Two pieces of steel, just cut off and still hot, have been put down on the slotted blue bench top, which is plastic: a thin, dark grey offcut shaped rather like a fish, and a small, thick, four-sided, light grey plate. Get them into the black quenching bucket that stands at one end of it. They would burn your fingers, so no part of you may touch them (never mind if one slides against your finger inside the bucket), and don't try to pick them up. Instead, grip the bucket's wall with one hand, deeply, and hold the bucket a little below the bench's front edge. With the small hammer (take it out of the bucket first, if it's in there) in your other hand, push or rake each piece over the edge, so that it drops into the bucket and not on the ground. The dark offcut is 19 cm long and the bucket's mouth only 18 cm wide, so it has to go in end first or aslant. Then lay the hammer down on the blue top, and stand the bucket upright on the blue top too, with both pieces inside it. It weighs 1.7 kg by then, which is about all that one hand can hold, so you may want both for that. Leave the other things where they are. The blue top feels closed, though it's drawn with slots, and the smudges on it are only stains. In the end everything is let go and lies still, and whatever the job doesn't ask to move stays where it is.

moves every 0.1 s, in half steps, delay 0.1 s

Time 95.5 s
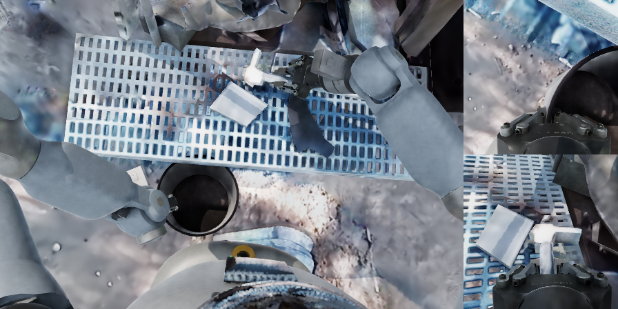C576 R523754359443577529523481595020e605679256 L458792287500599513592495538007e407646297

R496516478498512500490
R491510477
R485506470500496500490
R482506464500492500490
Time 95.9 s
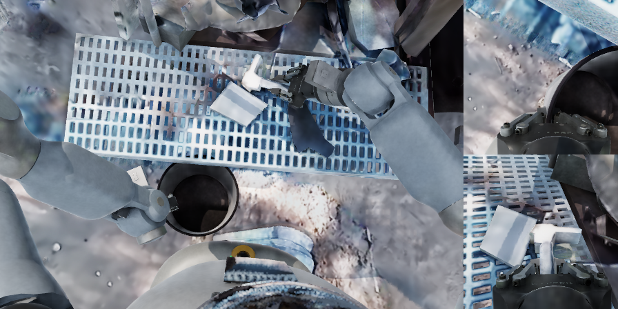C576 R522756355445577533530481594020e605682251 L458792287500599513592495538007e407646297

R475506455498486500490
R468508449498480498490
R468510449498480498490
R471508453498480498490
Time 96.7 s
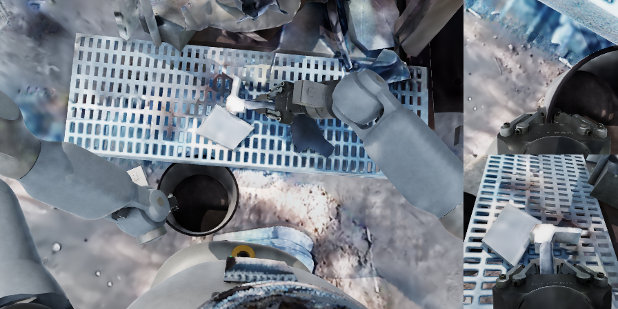C576 R512755342440577521509480598020e607681251 L458792287500599513592495538007e407646297

R470508451496490500490
R472508449
R472508447
R474508447
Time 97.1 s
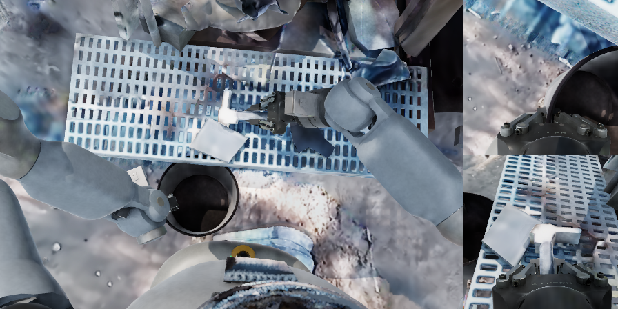C576 R507755335439577518504480598020e606682249 L458792287500599513592495538007e407646297

R476508446
R476508444
R474510445
R474510445
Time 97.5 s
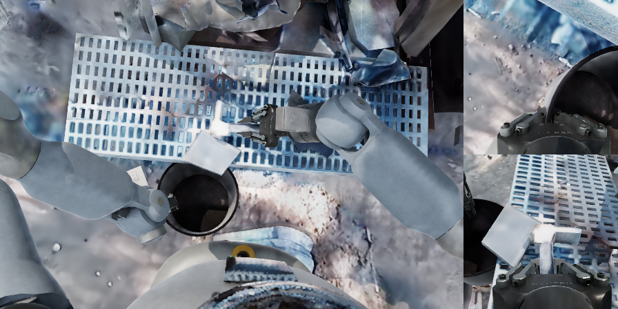C576 R503755328439577518504480598020e607683245 L458792287500599513592495538007e407646297

R476508444
R476508444
R490488465e502506480
R504466485e507498489
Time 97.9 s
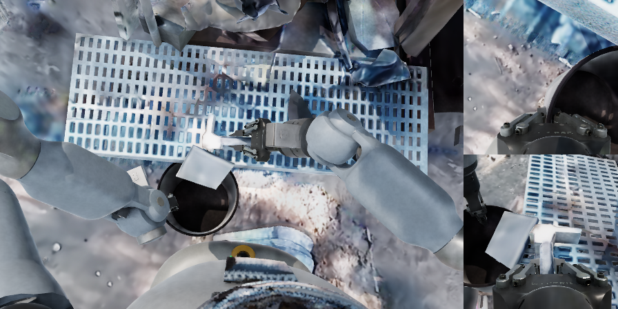C576 R499755319439577517503481598020e607684241 L458792287500599513592495538007e407646297

R526462513502502502490
R540478514502504502490 L498500496500500502491
R566498511500506500490 L505498508502498500487
R580506511500508500490 L505496509502500500485
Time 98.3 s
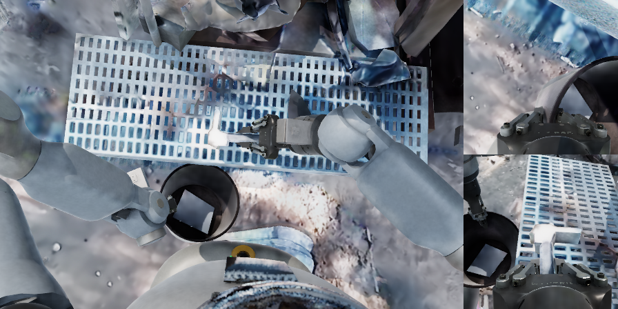C576 R504749321438576519505480598020e611682239 L458793286499599513592496538015e407646297

R607512518500512500490 L500498504500500500485
R621514521500514500490 L498500500500500500487
R634516525500514500490 L497502494500500500487
R631514524500514500490 L498502496500500500487
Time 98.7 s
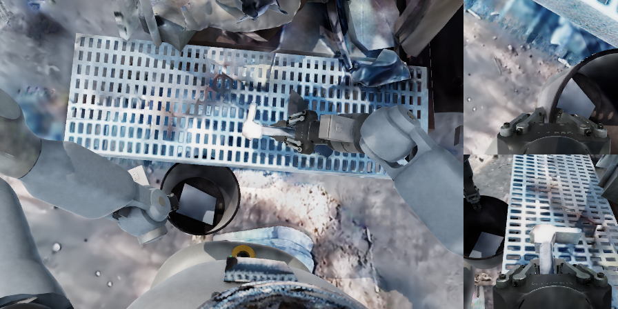C576 R525749326438575524513479597020e619676232 L459792287500599514592495538013e407646298

R633516523500514500490 L498500498
R633516523502514500490e522478465 L500500500
R627516522500514500490e517484470
R621516519498514500490
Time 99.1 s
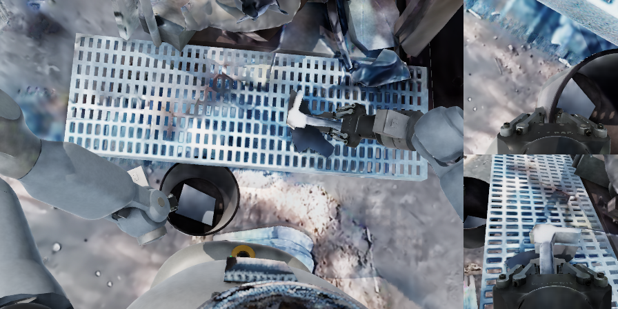C576 R550750332440573531522477595020e625670226 L458792287500599514592495538013e407646297

R596516513500512500490
R578516509500510498490
R547528503
R532540500
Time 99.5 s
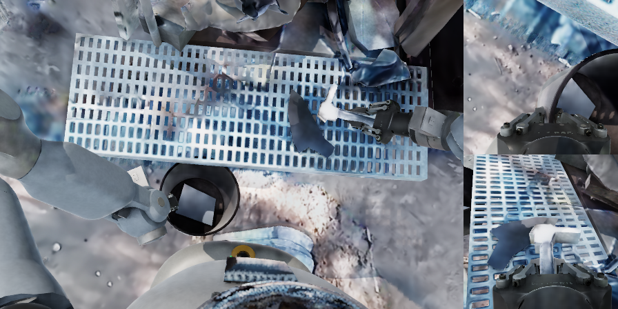C576 R567751335442573536528477593020e627668223 L458792287500599514592495538013e407646297

R516530498
R508516495
R504504498
R504506496
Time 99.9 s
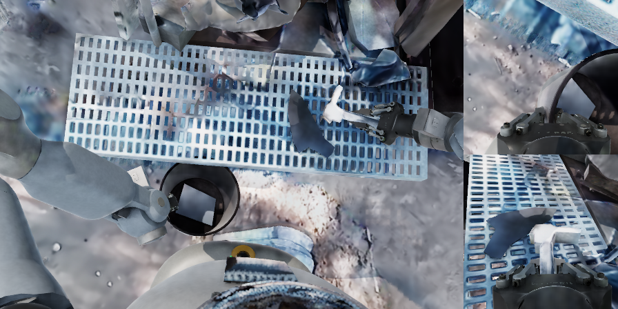C576 R570755336442573536529477593020e627669224 L458792287500599514592495538013e407646297

R504506496
R504506496
R502504496
R502502498
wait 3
R502506496500508502490 L523500504502502498490
R501508492498514502490 L547498509502506496490
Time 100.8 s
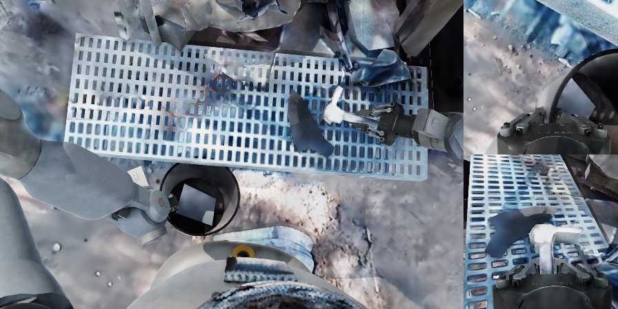C576 R570756336442573537530477593020e627669223 L459792287500599514592495538013e408646298

R498512484498518502490 L582496517503510492490
R494510487500524502490 L599494525507512489490
R492510483498518500490 L601496525507512491490
R488508483498508500490 L593496524505512491490
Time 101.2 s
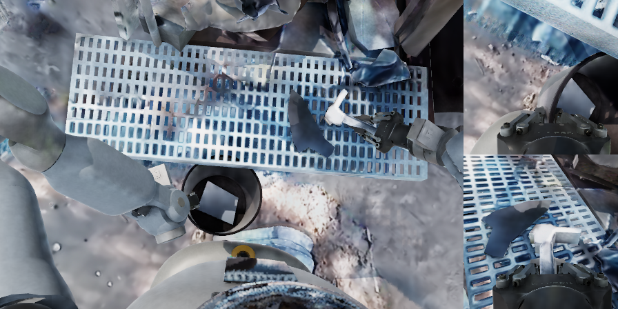C576 R570759333448573544543478588020e627669218 L475792289507598516595489530013e416648302

R484502482 L568498519505508493490
R477502474 L546498517506504495490
R470500465 L521500512
R468500463 L507500507
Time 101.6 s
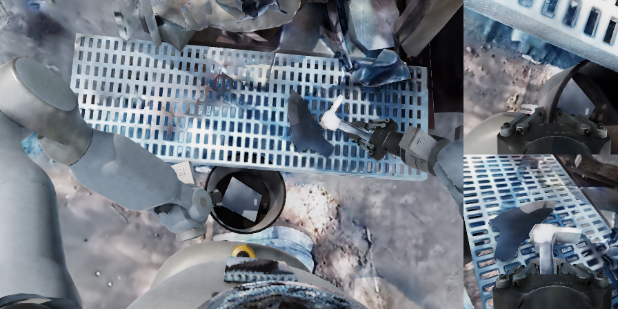C576 R568759330449573545546478586020e627669214 L488791292512598518596484525013e425649305

R465500460 L503500506
R466500462 L505500506
R466500462 L505500506
R466498462 L504498504
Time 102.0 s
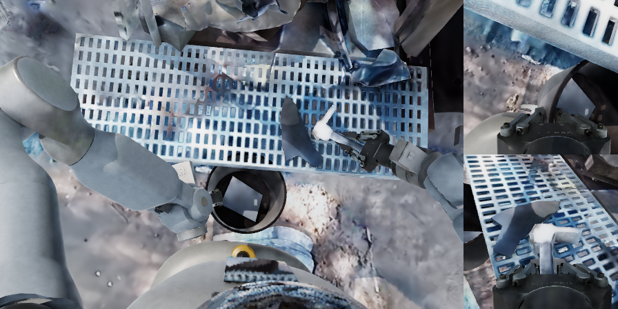C576 R562759323450573545546478586020e627667210 L488791292512598518596484525013e425650305

R463500460 L504498502
R466498462e493502473
R466498462e493502473
R462498462
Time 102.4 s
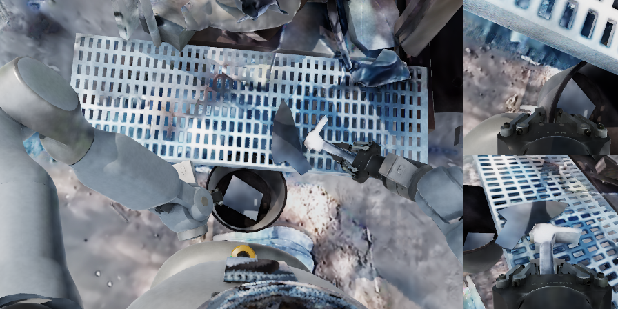C576 R557759317450574545546478586020e627667206 L488791292512597519595484525013e425650305

R462500462
R461500460
R461498460
R461498460
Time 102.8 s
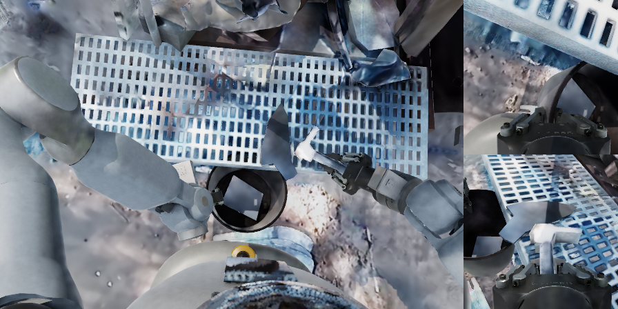C576 R552759311450574546546478586020e627666202 L488791292512597519595484525013e425650305

R466498462
R468498463
R482476480
R496454498
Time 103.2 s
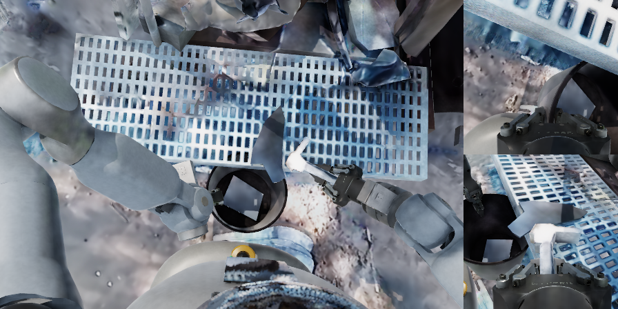C576 R547759304450574545546479586020e627665200 L488791292512597519595484525013e425650305

R505452526502496502490
R506466538502492502490
R511482561502486500490
R518492585504482500490
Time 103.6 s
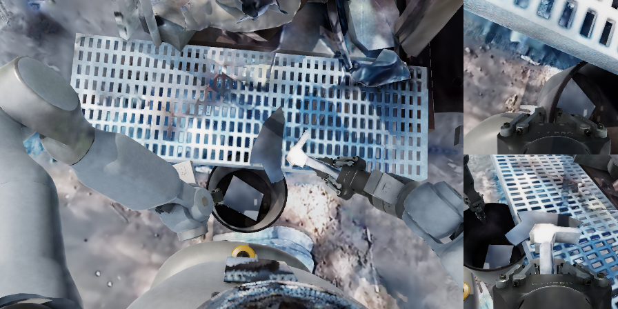C576 R547752309447573542541480589020e628664204 L488791292512597519595484525013e425650305

R518496611504480500490e473554584
R522500624502476498490e463556605
R525496630504476500490
R528496626502478500490
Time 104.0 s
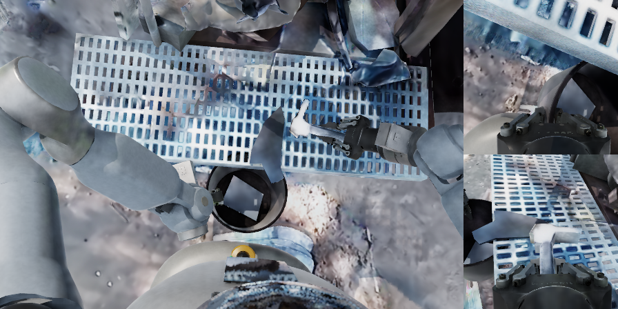C576 R550751329440573533525478594020e624673221 L488791292512597519595484525013e425650305

R523504596500484498490
R517504577502490500490
R509520543500492500490
R505532528
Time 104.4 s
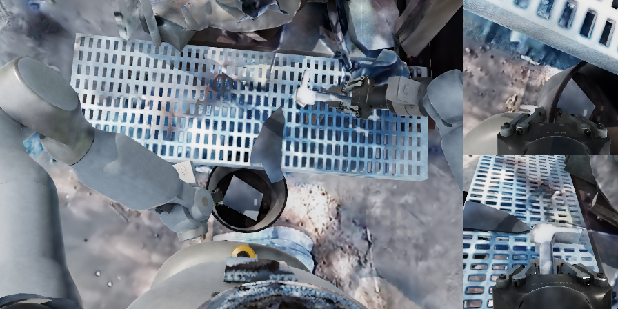C576 R553751347437573526513477596020e617676240 L488791292512597519595484525013e425650305

R503524512
R500508504
R498498504
R496496502
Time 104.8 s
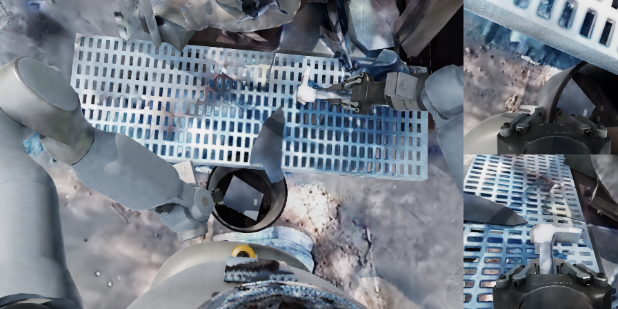C576 R554755349437573525512477597020e615677243 L488791292512597519595484525013e425650305

R496496502
R496498502
R496498502
hold
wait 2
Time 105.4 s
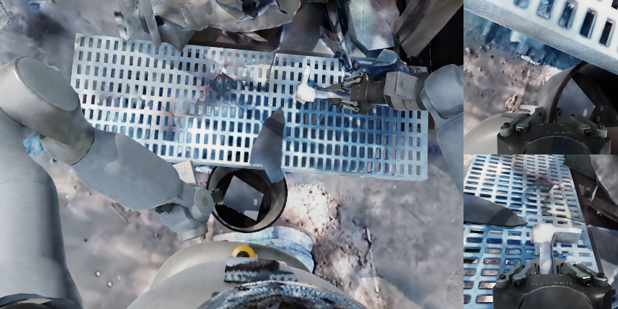C576 R554755350437573525512477597020e615677244 L488791292512597519595484525013e426650305

R489496505502492498490 L512502497498504500490
R477494509504484496490 L521502492498506500490
R461490514505476493490 L515500494
R456490517507472491490
R456488519507472491490 L492502501
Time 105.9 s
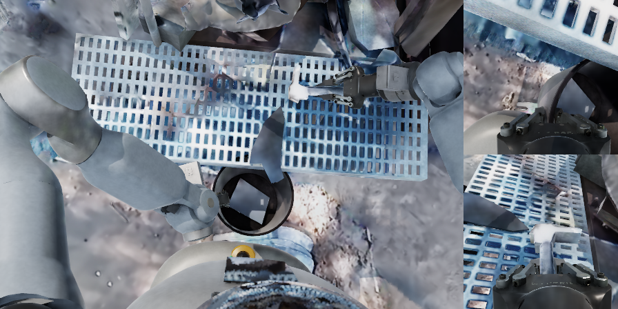C576 R548753351436575519498474597020e612677250 L492791291513598518596483522013e428650305

R462492516505476491490 L492502503
R475510511503484494490 L492502503
R484526504502490496490 L494502501
R497530494 L496502500
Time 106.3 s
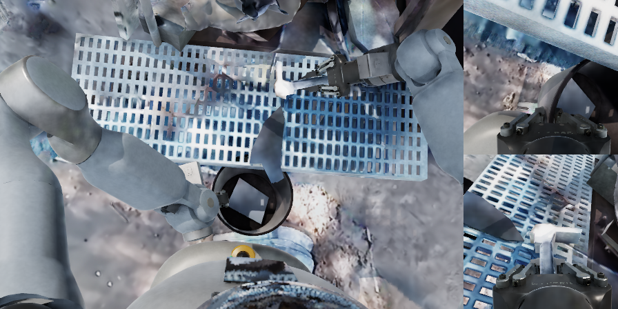C576 R540753354438577512482470594020e608676258 L492791291513598518596483522013e428650305

R499522490
R498512478
R494510462
R491506459
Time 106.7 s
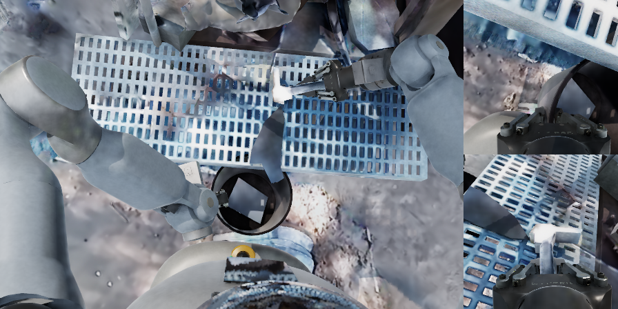C576 R539756352438578512481470594020e607677257 L491791291513598518596484523013e428650305

R489504455
R488506451
R490506451
R490504451
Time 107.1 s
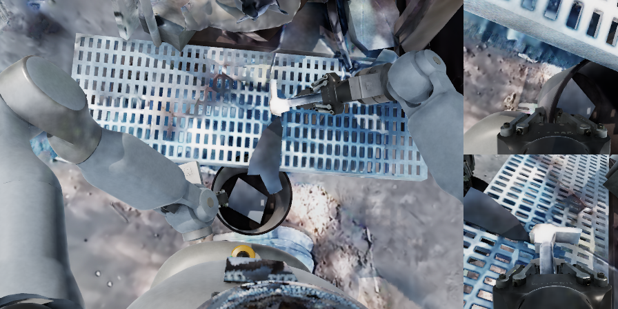C576 R538756344438578512481470594020e611678251 L491791291512598518596484523013e428650305

R489502453e509510459
R489504453e509510459
R488504451
R497484470
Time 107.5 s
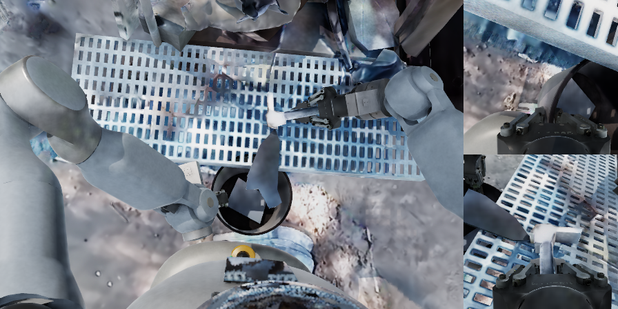C576 R535756336438577512481470594020e613679244 L491791291512598518596484523013e428650305

R501464490
R502470502
R502488502
hold
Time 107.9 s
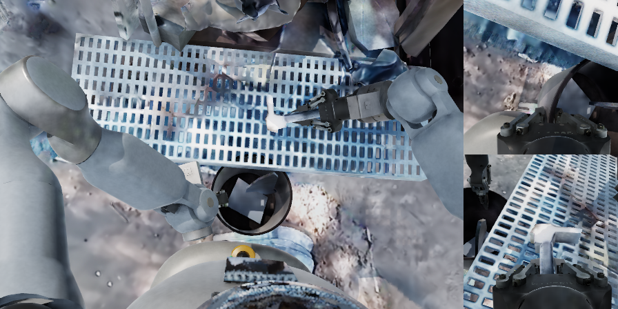C576 R535752334438578512481470594020e615678242 L491791291512598518596484523013e428650305

R500500500 L500500500500500500486
L500500500500500500484
L502500498500500500483
L502500498500500500483
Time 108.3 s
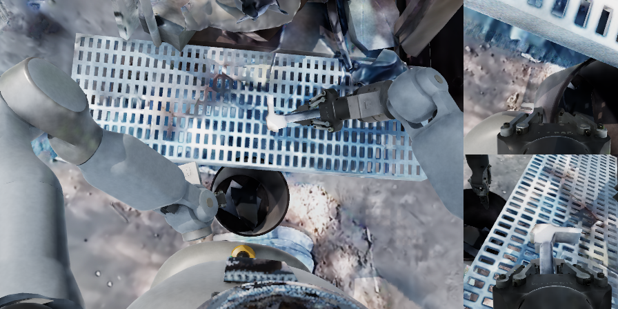C576 R535751334438578512481471594020e615678242 L489793291511598517596486523016e428651305

L504498502
L504498502
L504498504
L504498504
R506504497496504504490 L490498485500502500490
R513506494493510507490 L476496466498502500490
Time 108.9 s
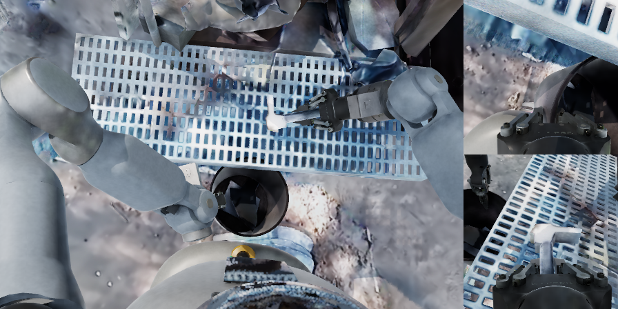C576 R535751334438577512481471594020e615678242 L489793290510598517596486523016e428651305

R527514491487520510490 L462496448494504503490
R537518488483526512490 L455494441494504503490e486492500
R545522485480530516490 L457480455496504502490
R549524485478532519490 L456466469
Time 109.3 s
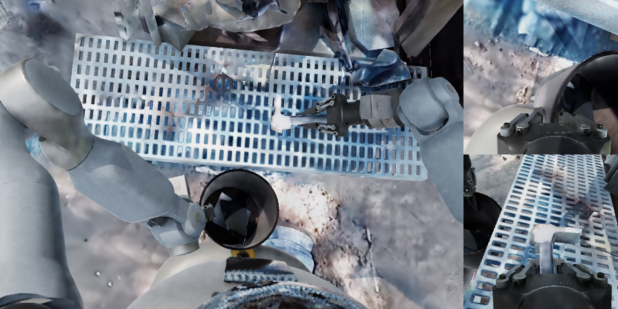C576 R539753332433573513497479598020e616678238 L481792281509599515597488521016e424649304

R543530487479526514490 L461450490e432466485
R535534490481520512490 L462440500500504500490e421458481
R517532494485510510490 L458422501
R508534497491504507490 L456408501498504498490
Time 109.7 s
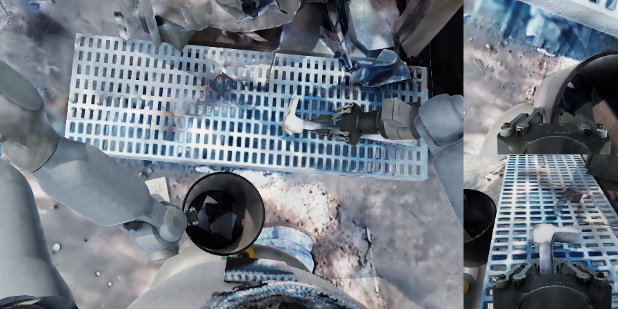C576 R546758330428567515515494599020e616679234 L472782280508599514597489520016e413641302

R502518502496502504525 L448402502
R504508500498500502525 L442400502498504500490e408402450
R504504498498498500522 L440398503498506500490e399400429
R505510493498500498507 L444398500
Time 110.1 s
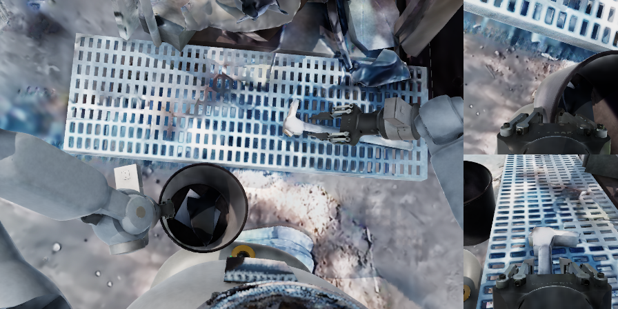C576 R546760331425565515516496599041e614681235 L460763282509599513598489517016e397622295

R509488491 L448398502500504498490
R515468490 L446398506
R525446489 L446400506500504500490
R528438485 L447400508
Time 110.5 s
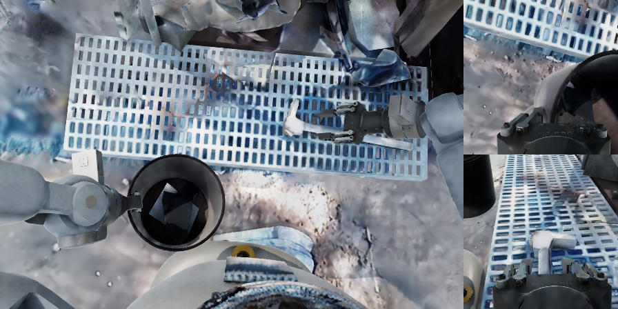C576 R548755331425565515516497599044e617679234 L448743283509599512598489514016e382600275

R541440473500498498508 L457410509502502498490e470414375
R548444464500498498508 L463422512502502498490e502408411
R555452456498500498513 L470436523
R555452454498500498510 L467444532
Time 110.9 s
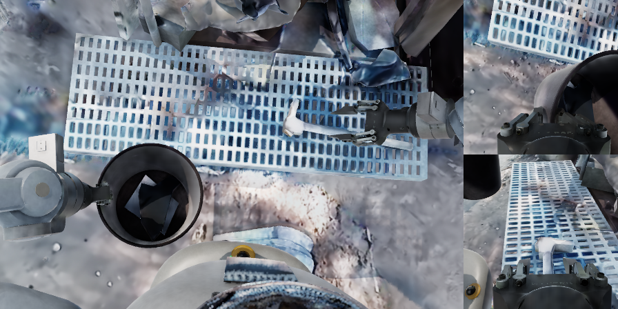C576 R556742326425565515516496599052e624671227 L438726285510599512599489511016e377582255

R557456453498500498513 L473464549500500500490
R555456456500500498509 L479476567
R542470463500498498508 L485490586
R531480472498498498505 L491498596
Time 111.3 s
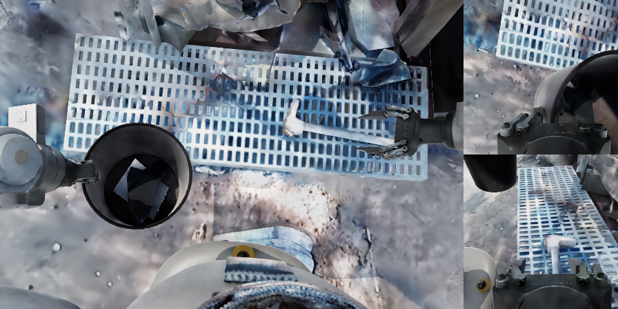C576 R567732318426565515517496599066e631662219 L434719295510599512599489510016e381574252

R516494484 L490502606e486546534
R509502493 L489504614e495542545
R501506494 L488502624
R501506494 L486500626
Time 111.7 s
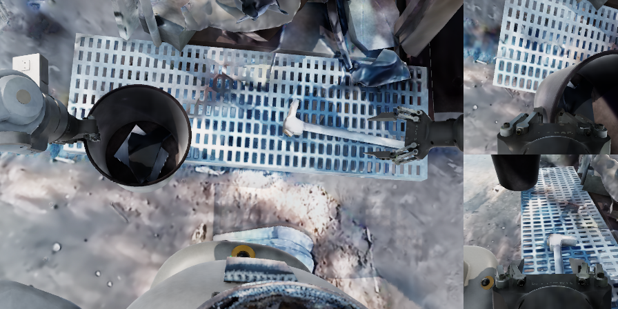C576 R569729316426565514516497599070e633658218 L434719315510599511599489510016e380580261

R503506494 L488500612
R504504496e506488501 L491500600
R502502498e508486501 L493502577
R502500502 L493504563e513516531
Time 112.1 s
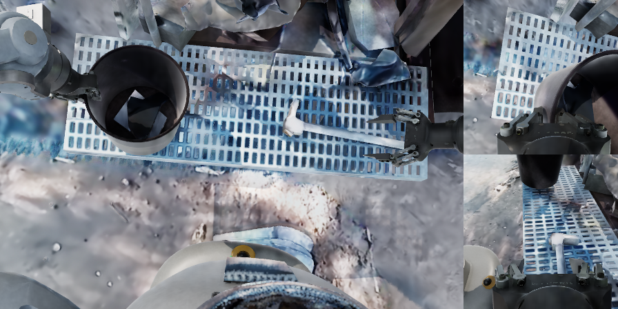C576 R569730315426566514516497599070e634658218 L432720335510599512599489510016e387582273

L495516543e505522524
L495528529
L492530515500502500490
L489524511500504502490
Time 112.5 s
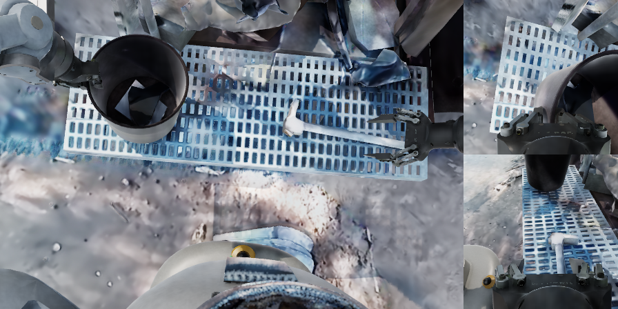C576 R569730315426566514516497599070e634657218 L431725341509599511599490509016e389585279

L485518510501508506490
L481518506501512508486
L478516502501512506489
Re506488501 L480516498499510506491
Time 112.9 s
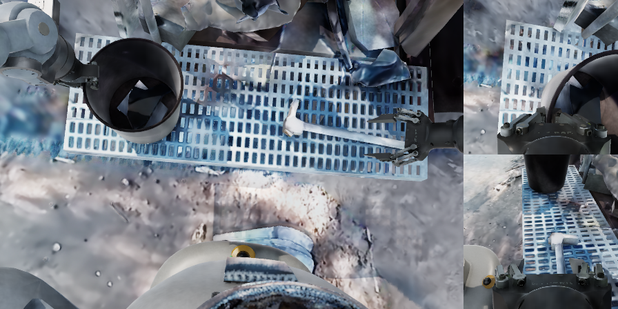C576 R569730316426566514516497599070e634657218 L429729343507599512600493501009e391587282

Re506488501 L481514492497504506515
L485508492496500502515
L489506491496498502512
L485506492
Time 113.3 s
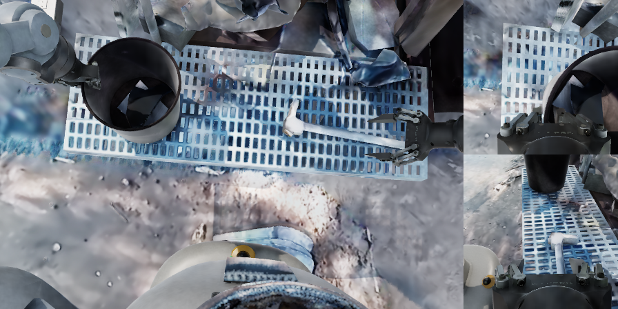C576 R569730316426566514516497599070e635656218 L428730343506599512600494497021e391587283

L483506494
L483508492
L487506493
L491506495
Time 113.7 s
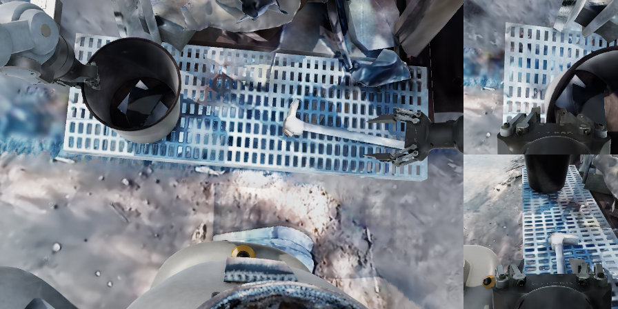C576 R569730315426566514516497599070e635656218 L427730343505599512600495498022e391587283

L496502496
hold
hold
hold
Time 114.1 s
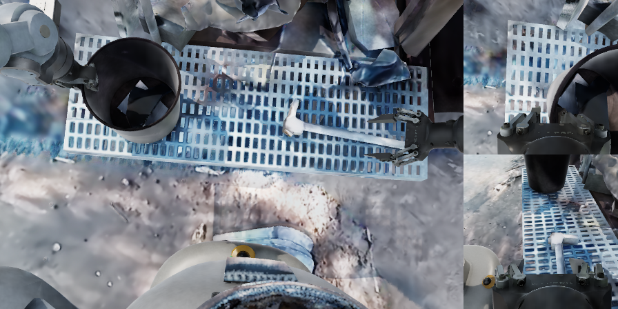C576 R569730316426566514516497599070e635656218 L426731342504599511600496499022e391587282

hold
L502476500
L502450500
L504424504502500498507
L504412500502500498507
L498422496502500500509e504446463
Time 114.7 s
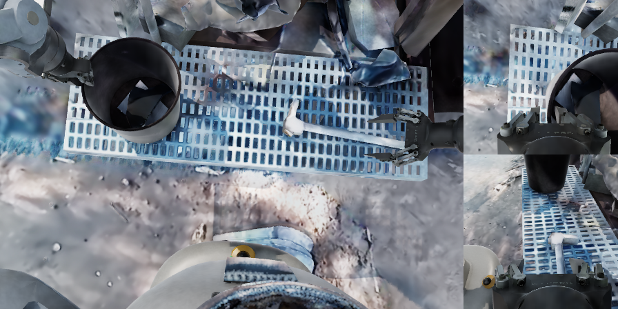C576 R569730316426566514516497599070e635656218 L426720342505599510600496499026e390582277

L491438491502500500506e511448469
L471454475500502500511
L458462466500502500508
L462472470500500500509e495468456
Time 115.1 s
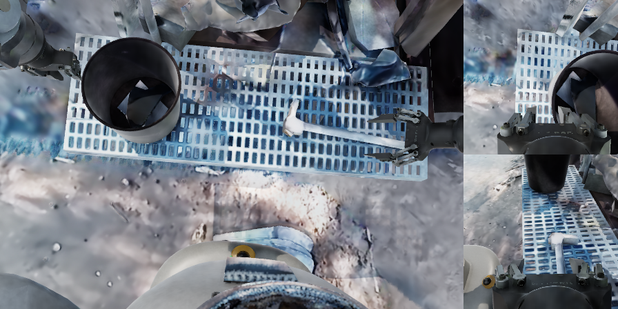C576 R569730316426566514516497599070e635656218 L422708338504599511600496499037e389573269

L471476477502500500506e515460474
L483486490
L496496496
L502498502
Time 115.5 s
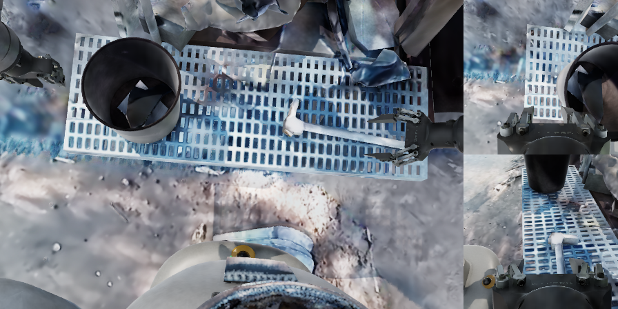C576 R569730316426566514516497599070e635656218 L416704334504599511600496499044e389569263

L502498504
L502498504
hold
hold
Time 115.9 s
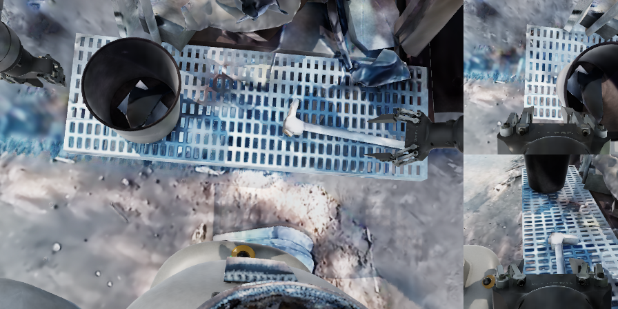C576 R569730316426566514516497599070e635656218 L417704334504599511600496499044e389569263

hold
hold
hold
hold
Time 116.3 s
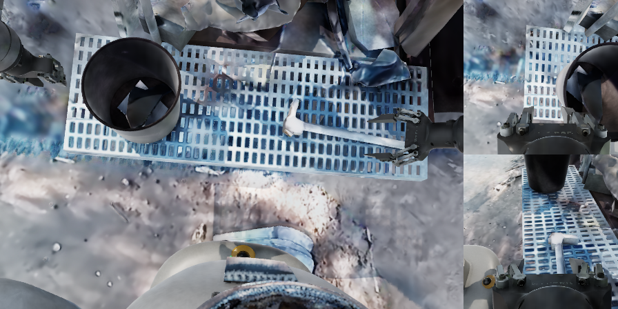C576 R569730316426566514516497599070e635656218 L417704334504599511600496499044e389568263

hold
hold
hold
hold
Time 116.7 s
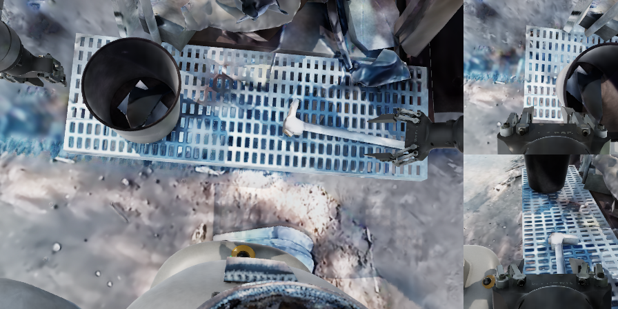C576 R569730316426566514516497599070e635656218 L417704334504599512600496499044e389568263

done
